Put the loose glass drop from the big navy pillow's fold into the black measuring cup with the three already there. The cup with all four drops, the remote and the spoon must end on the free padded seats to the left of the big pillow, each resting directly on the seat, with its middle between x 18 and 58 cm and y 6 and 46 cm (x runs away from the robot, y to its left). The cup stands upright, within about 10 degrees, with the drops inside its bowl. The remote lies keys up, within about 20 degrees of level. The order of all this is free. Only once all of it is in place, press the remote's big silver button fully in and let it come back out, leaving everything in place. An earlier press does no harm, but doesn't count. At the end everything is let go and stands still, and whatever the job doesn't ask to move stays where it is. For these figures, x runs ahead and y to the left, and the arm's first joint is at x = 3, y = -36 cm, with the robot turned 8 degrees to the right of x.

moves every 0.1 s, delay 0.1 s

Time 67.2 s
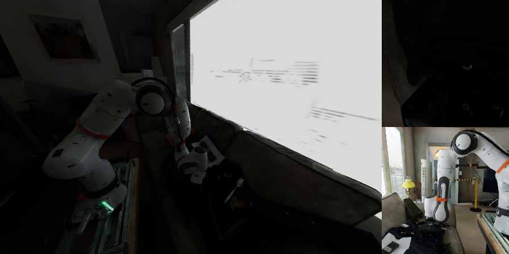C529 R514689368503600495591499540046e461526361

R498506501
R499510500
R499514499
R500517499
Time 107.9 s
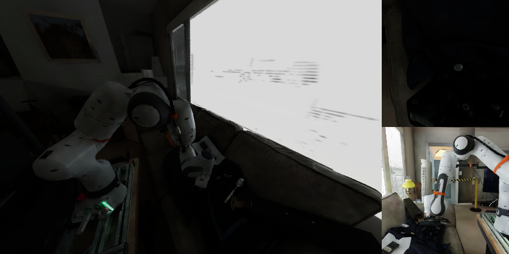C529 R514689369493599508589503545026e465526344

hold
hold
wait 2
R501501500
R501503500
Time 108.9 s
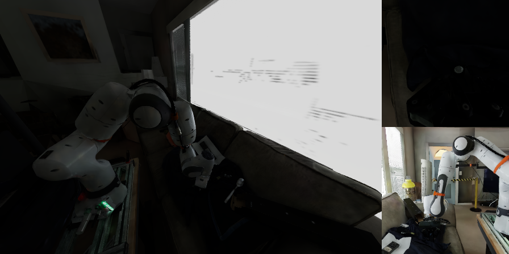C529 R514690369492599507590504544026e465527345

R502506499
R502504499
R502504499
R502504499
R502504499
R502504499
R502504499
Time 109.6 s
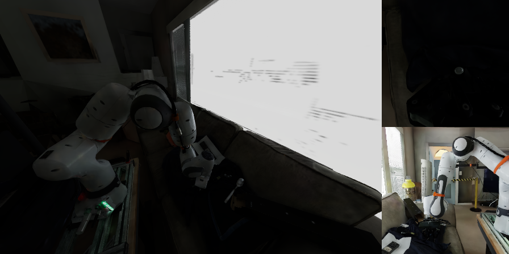C529 R514691369492599507590504544026e465528345

R502504499
R502504499
R502504499
R502504499
R502504499
R502504499
R502504499500500499474
R502504499500500499474
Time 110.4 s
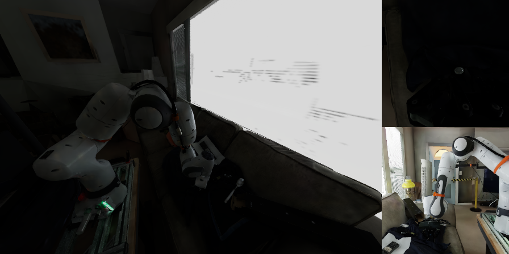C529 R514691370492599507590504544023e465528345

R501504499500501500477
R498504497500501500483
R498504497500500500483
R498504497500500500483
R498504497
R498504497
R498504497
R498504497
R498504497
R498504497
R498504497
R498504497
R498504497
R498504497
R498504497
R498504497
R498504497
R498504497
R498504497
R498504497
R498504497
R499499498
R500494499
R500486499
R501478499
R501467499
R500456499
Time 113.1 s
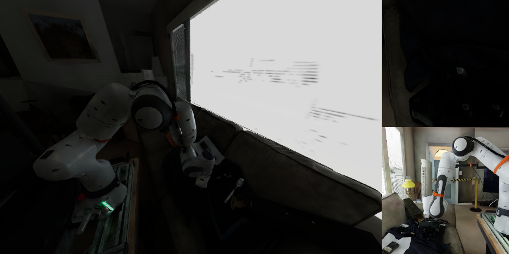C529 R515690370493599507590503544017e465527346

R497459499
R493466499
R489475499
R487481499
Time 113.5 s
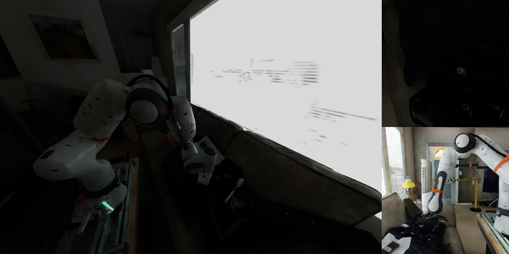C529 R518684370494600507590502544017e463524345

R487484500
R489484500
R491484500
R495487500
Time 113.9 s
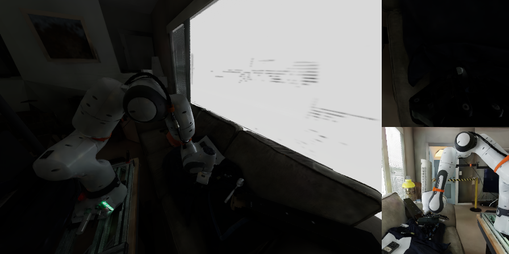C529 R515682370493599507590504544017e461521345

R498491500
R499496499
R500501500
R501504501
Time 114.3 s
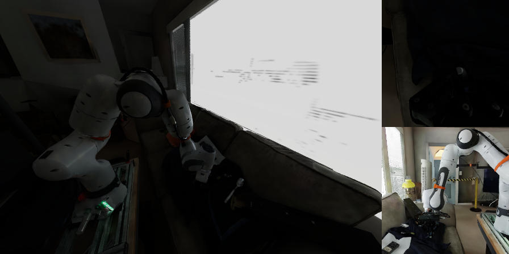C529 R514678369492599507590504544017e460519344

R502504501
R503504501
R503504501
R503504501
R503504501
R503504501
R503503501
R504503501
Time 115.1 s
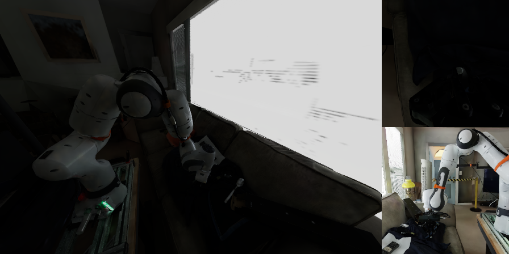C529 R514679369492599507590504544017e460519344

R503502501
R503501501
hold
hold
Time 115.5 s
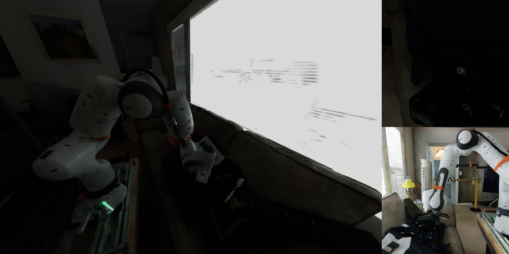C529 R515680370492599507590504544017e460519344

hold
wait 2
R500494500500495499490
R502488500500490498490
R503479500499483497490
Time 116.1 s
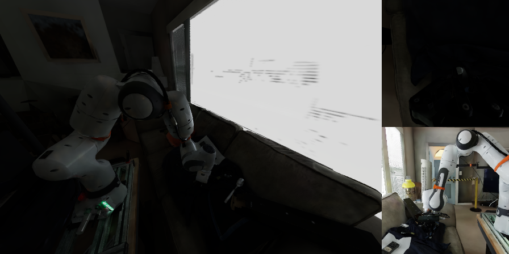C529 R515680370492599508589503546017e460519344

R505470499499478496490
R505464497499475495490
R502460496499474495490
R501461495498473496490
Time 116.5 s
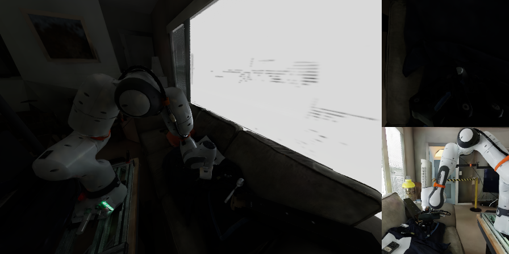C529 R519673372497600507577498564017e458516344

R501463494498472497490
R507467496498472497490
R512471498498472497490
R517477500497472496490
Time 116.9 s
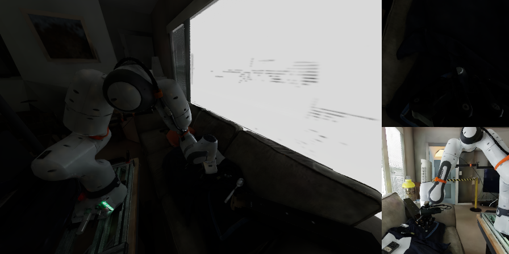C529 R523666373500600506560495580017e455512342

R521482502497472496490
R525487504497472496490
R528491505498472497490
R533496507498472497490
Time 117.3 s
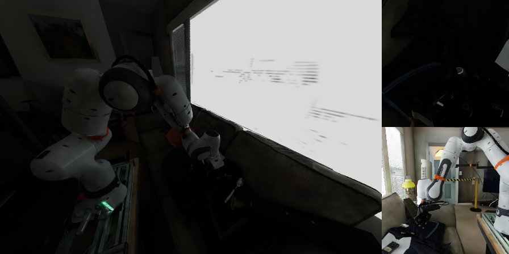C529 R530660376505600505533493594017e455512341

R537500508498472497490
R541504510498472497490
R543506511498472496490
R545507512499472496490
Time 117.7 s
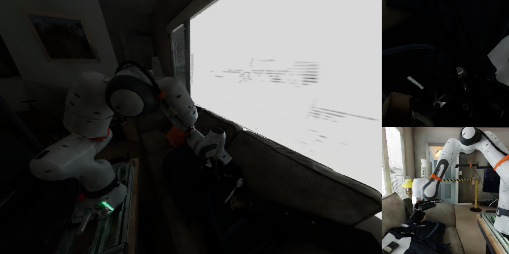C529 R541659379508599506506494600017e458516339

R544507512499474497490
R534507508499480498490
R531506506498483498490
R526505505498484498490
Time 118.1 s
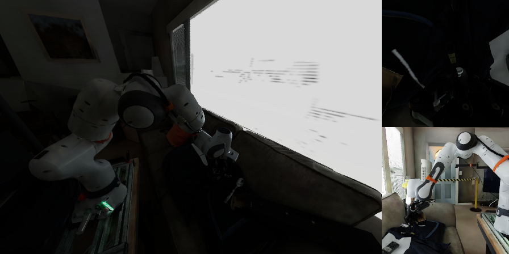C529 R552660383511599508485494599017e463523338

R524504505498485498490
R521503505498486499490
R516503502498490499490
R514502501499491500490
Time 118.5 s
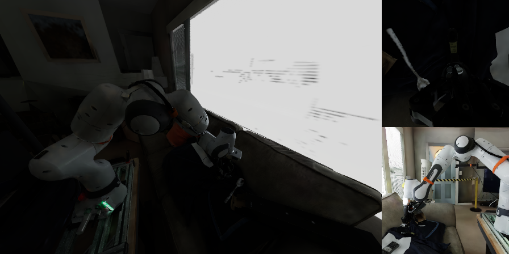C529 R558661385512599509473495596017e465527338

R512502500499492500490
R511502500498492500490
R511502500498492499490
R511502501498492499490
